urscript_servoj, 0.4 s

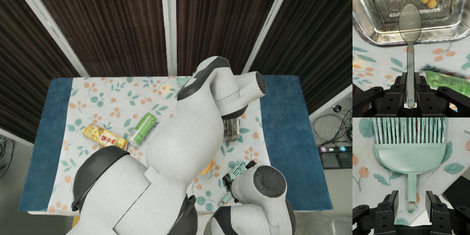R joints 18 -11 -2 -169 -1 158 10, 318 -158 84, 0 0 -100, -63 -78 0, 34. L joints -38 42 10 -87 29 106 2, 604 56 105, 0 64 -77, -100 0 -1, 8. Camera 221 25 911, 39 7 -92, 17 -98 -1
servoj([0.3061, -0.1834, -0.0300, -2.9435, -0.0088, 2.7575, 0.1801]) # right
rq_move(153) # right
servoj([-0.6582, 0.7399, 0.1831, -1.5246, 0.4979, 1.8560, 0.0370]) # left
rq_move(231) # left

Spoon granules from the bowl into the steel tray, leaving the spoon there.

servoj([0.3064, -0.1916, -0.0306, -2.9449, -0.0083, 2.7518, 0.1783]) # right
rq_move(154) # right
servoj([-0.4063, 0.6219, 0.0184, -1.7178, 0.1871, 2.2656, 0.2798]) # left
rq_move(255) # left
